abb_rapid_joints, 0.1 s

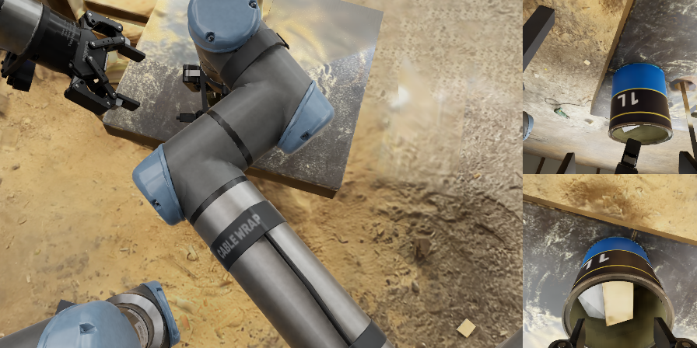R joints -34 -106 -77 -81 83 -139, 490 141 810, 15 3 -99, -26 97 -1, 62. L joints -51 -84 -98 -120 51 -60, 441 274 858, 8 -74 -66, 94 27 -19, 88. Camera 167 28 1586, 25 4 -97, 28 -96 4
T_ROB_R: MoveAbsJ [-33.5,-106.4,-76.9,-80.6,83.5,-139.3], vmax, fine, tool0;
T_ROB_R: g_MoveTo 62.5;
T_ROB_L: MoveAbsJ [-50.6,-84.0,-97.5,-120.2,51.2,-59.9], vmax, fine, tool0;
T_ROB_L: g_MoveTo 87.6;

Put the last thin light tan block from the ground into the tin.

T_ROB_R: MoveAbsJ [-33.5,-106.3,-76.7,-80.7,83.4,-139.2], vmax, fine, tool0;
T_ROB_R: g_MoveTo 62.0;
